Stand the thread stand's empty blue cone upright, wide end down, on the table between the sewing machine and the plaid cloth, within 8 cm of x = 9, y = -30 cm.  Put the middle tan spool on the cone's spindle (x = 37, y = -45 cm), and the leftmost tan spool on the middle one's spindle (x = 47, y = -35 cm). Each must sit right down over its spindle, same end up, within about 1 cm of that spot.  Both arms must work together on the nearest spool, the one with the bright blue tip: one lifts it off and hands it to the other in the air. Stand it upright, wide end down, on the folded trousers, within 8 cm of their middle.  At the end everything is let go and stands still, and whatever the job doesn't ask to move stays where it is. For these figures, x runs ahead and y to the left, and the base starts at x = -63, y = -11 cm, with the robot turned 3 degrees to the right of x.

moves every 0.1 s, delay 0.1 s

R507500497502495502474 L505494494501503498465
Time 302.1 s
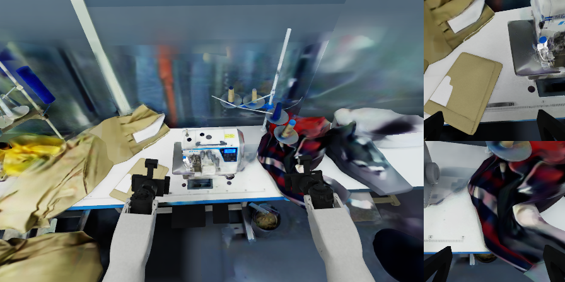C549 R587683364507562578599485503089e581653213 L442683361490560580599516500089e451653208 E500549

R514500494504490505474 L510493484501507497465
R527500490506486505486 L514486477502511496479
R535503485506486504500 L514489470502512496500
R532503484505484505500 L515487468502512495500
R530504485505484505500 L516486469502512495500
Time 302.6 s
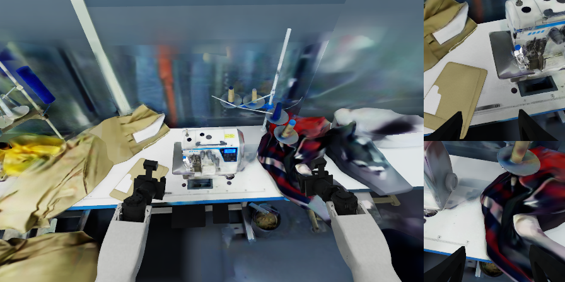C549 R594680362484552584597493523062e595650209 L448675355506555583599509486054e445652201 E500549

R528503487505485504500 L515486472502512496500
R526503489504488504500 L511490476502510497500
R519503491503491504500 L508493480501508497500
R511502495502495502500 L504500486500504498500
R507502495501496501500 L504500488500503499500
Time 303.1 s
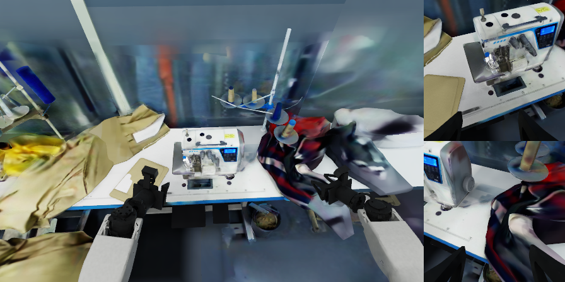C549 R606680358462543582590497543062e611645206 L456666345525549583595503470054e438650192 E500549

R505502494501494502500 L505499488500504499500
R508503494501495503500 L506498488500505498500
R510503495501496502500 L503501489499503499500
R508501497501497501500 L502502490499503499500
R506500497501497501500 L504502490499503499500
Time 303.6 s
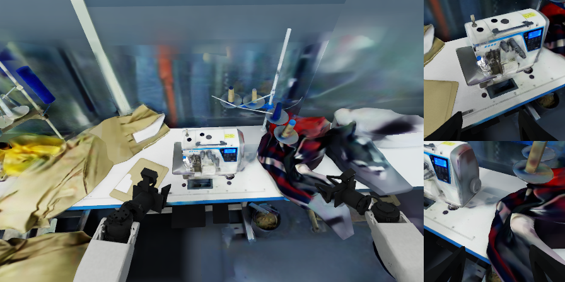C549 R608681356454539580586499550062e614644206 L458663342531547583594501465054e436649189 E500549

R506500497501497502500 L503502490500503499500
R507500497501496502500 L502501491
R505500498 L501503492
R503499500 L500505494
R501498501 L500506495
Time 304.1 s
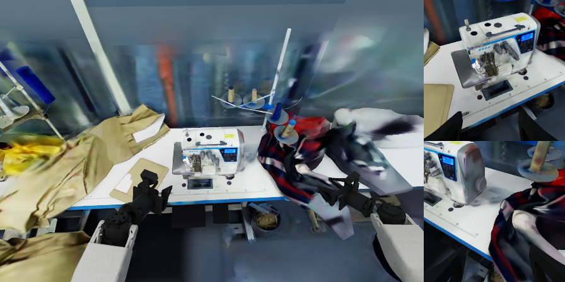C549 R610682354449538577584500555062e617643207 L460661340534545583592500462054e434648187 E500549

L499506495
L499506495
L500505497
L500503499
hold
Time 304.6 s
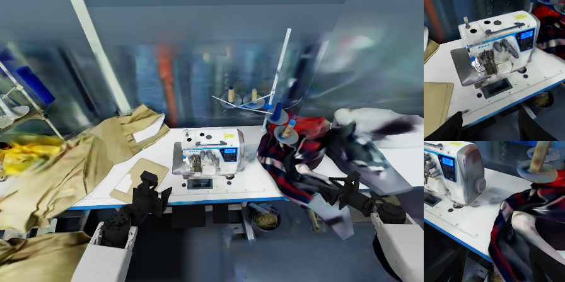C549 R610682354449538578584500555062e617643207 L459662339534546582592500462054e434648187 E500549

hold
B505500500
B510500500
B515501500
B519501500
B520501500
B520501500
B520502500
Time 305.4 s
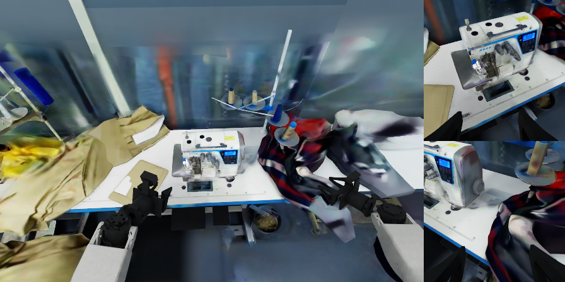C549 R611680357449538577583500555062e618641210 L460660341533546582593500462054e436646188 E500549

B520502500
B521502500
B521502500
B521502500
B520503500
